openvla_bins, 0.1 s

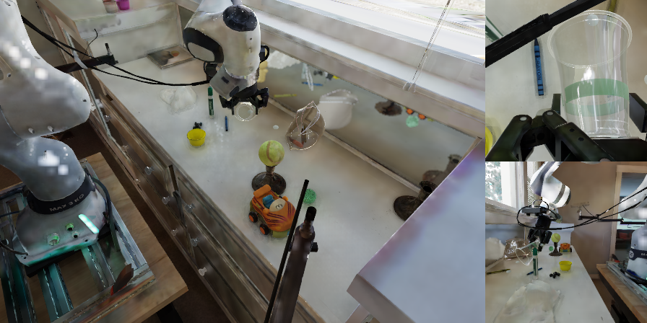R 7 -158 897, 4 39 92, 100 -1 -4, 69. Camera 587, 0 -73 -69

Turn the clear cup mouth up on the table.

128 131 129 139 130 129 200
